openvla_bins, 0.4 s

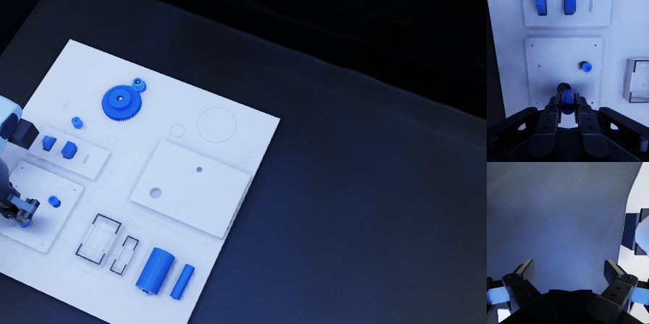R 269 155 465, -1 42 91, -33 86 -40, 85. L -315 66 755, 0 41 91, 92 37 -16, 15. Camera 787, 0 -39 -92

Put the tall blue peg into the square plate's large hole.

128 128 128 128 128 128 255 128 128 128 128 128 128 1
